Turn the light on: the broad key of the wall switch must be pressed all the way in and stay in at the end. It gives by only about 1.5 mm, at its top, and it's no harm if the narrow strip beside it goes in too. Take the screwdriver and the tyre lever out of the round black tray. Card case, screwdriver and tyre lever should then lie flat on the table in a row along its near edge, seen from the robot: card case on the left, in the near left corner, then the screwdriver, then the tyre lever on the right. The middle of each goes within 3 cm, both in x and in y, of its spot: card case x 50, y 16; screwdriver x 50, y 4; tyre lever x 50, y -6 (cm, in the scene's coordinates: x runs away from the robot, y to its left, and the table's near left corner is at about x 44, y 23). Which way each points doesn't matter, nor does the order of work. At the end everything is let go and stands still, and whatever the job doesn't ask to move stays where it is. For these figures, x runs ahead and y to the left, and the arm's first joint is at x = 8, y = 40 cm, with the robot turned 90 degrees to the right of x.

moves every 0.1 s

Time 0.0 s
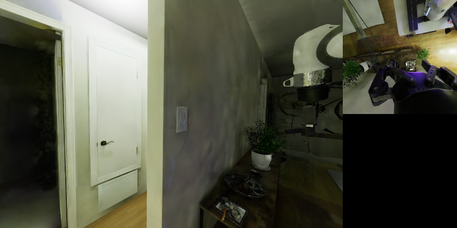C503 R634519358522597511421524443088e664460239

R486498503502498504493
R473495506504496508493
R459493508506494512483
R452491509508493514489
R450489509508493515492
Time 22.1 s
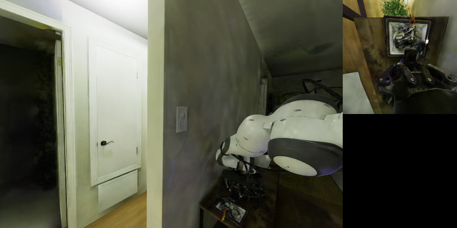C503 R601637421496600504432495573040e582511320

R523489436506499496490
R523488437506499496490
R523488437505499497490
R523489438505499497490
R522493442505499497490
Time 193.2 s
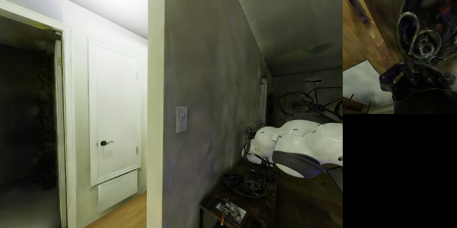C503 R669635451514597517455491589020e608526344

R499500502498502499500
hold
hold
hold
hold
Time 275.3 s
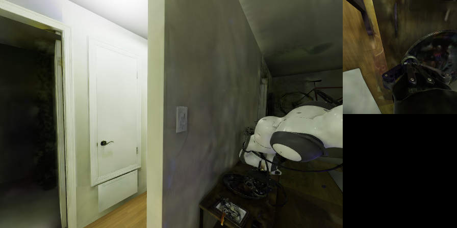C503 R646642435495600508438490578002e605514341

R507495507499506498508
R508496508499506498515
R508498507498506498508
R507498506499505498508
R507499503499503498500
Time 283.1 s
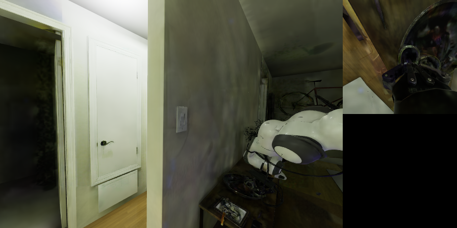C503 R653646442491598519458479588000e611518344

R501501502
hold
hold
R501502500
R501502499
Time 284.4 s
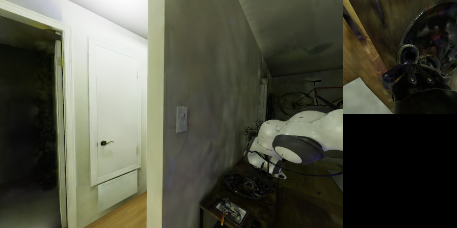C503 R653645442490598519457479588000e611518344

R507503501
R508503502
R508502502
R509502502
R508502502
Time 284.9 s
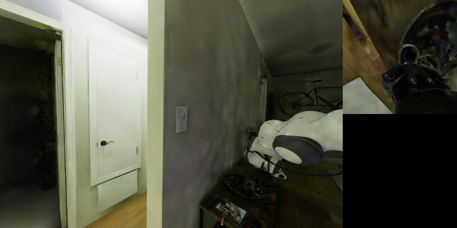C503 R653645442490598518457479588000e612518345

R507502501
R507503501
R506503501
R506503501
R506503500
R505503500
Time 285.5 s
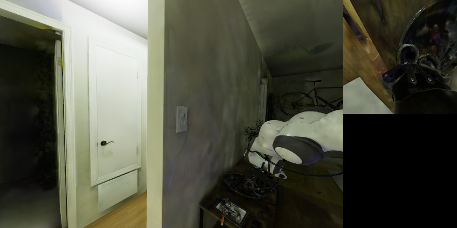C503 R654645443490598519457479588000e612519345

R504503499
R502503499
R502503498
R501503498
R501503498
R501503498
R501503498
R501503498
R501503498
R501503498
R501503498
R500503498501499497500
R498502497502498494500
R497502497503497492500
R496502496504497491500
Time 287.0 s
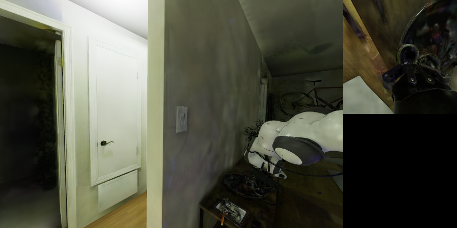C503 R655645443491598519456479587000e612519345

R495504495504498492500
R495505494503499495500
R495506495502499497500
R496507495
R497506496
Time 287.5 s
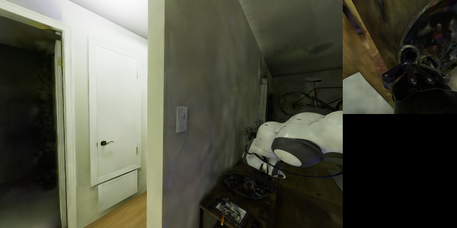C503 R655646443496598521453480586000e609520344

R498506497
R499505498
R500504498
R501504498
R501503498
R502502498
R503501498
R504501498
R504500498
R505499498
R505499498
R504499498
R503499498
R502499498
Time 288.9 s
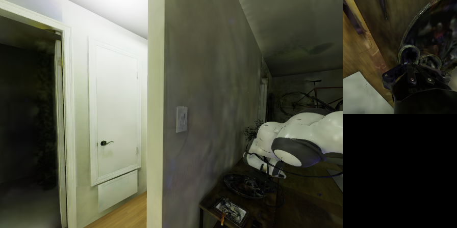C503 R656646443497598521453480586000e610520344

R502499498
R501499498
R501498499
R500499498
R499499498
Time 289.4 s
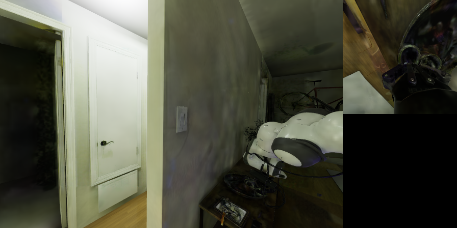C503 R657646443497598522453480586000e610520344

R498499498
R498499498
R498499498
R497499499
R497498499
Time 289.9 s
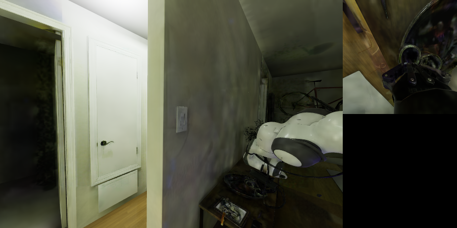C503 R657646443498597522453479586000e609520344

R497498499
R497498500
R497498500
R497498500
R498497500
R498497501
R499496501
R499496501
R500495502
R500495502
R501494502
R501494503
R501494503
R500494503
R499495502
R499495502
R499496502
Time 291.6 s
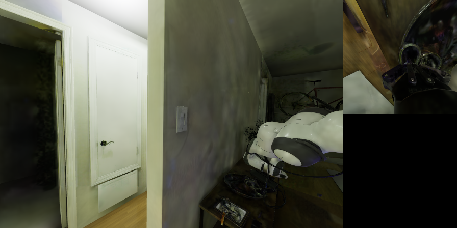C503 R658645443498597523453479586000e609519344

R499497501
R499498500
hold
hold
hold
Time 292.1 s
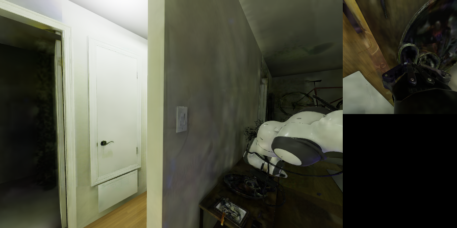C503 R658644444497597523453479586000e610519344

hold
hold
hold
hold
hold
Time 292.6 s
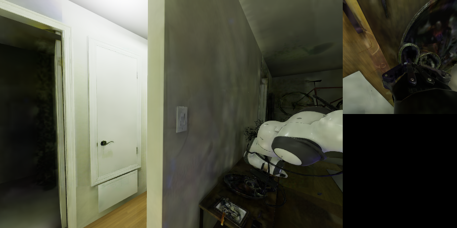C503 R658644443497598522453479586000e610518344

R500493500
R502486500499500499500
R503481499498498499500
R503478497497497499500
R503477496496492498500
R502477496494487497500
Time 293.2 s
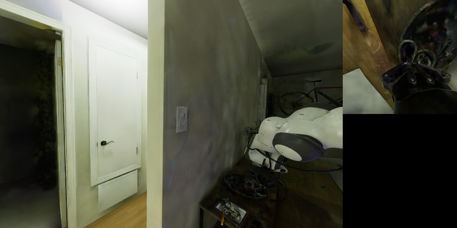C503 R660637444497598519447483583000e611515343

R502481497493482495500
R502484499493478494500
R501491502495476494514
R500496505496475493508
R499500506496474492510
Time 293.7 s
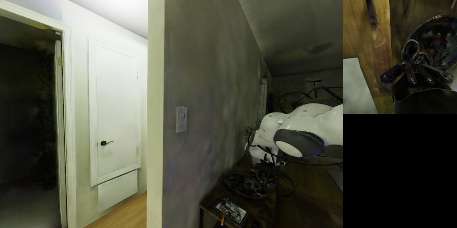C503 R661632442499600510426493566011e611512343

R500501507497474492500
R500502509497474492510
R501504509497474492506
R502505510497474491509
R502506510497474491505
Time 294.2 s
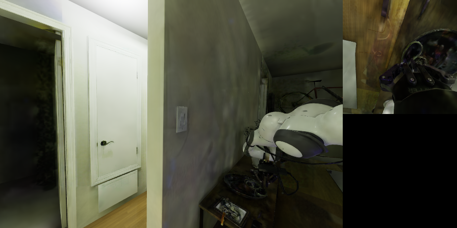C503 R661631442504600506408502539023e611513343

R502508511497473491511
R502509511497473491506
R502509512497473490511
R502509512497473490505
R501509513498473490509
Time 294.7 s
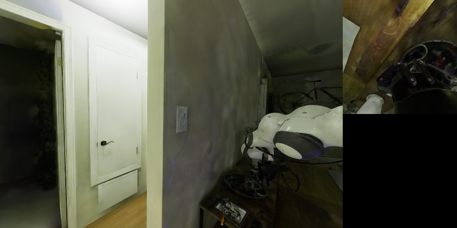C503 R663631442511599503401510507037e611514343

R501509514498473490505
R501509514499473490511
R502509515499473490506
R502509516500473490511
R502509517500473490505
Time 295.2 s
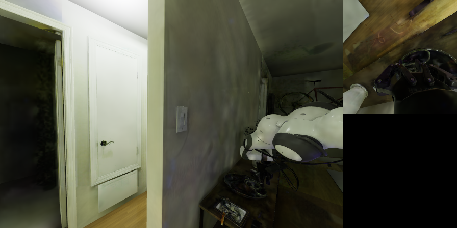C503 R664631443517598502405517474052e610515343

R501509517500473490509
R500509517500473490505e491518499
R499509516501476491509
R499509516502478492500
R500508514502485493500
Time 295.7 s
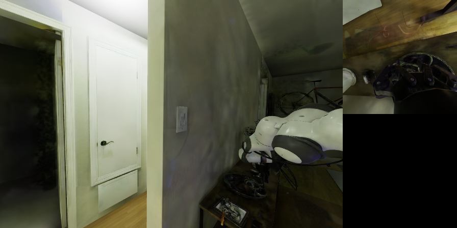C503 R664632445523597505418522447063e609517343

R500507512503491494500
R500506511503495495500
R499505511504497496500
R499505511504498496500
R499505511504498496500
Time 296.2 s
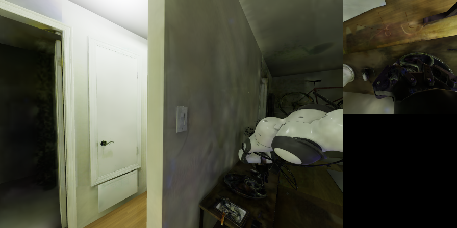C503 R665632446525597506421524443063e609517343

R499506509503498497500
R499505507502499498500
R500503505
R501500504
R501498503
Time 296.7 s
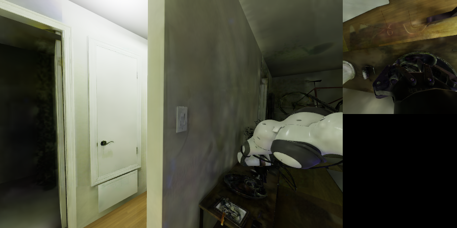C503 R665634447527596508423527442063e607520343

R500498502
hold
hold
hold
hold
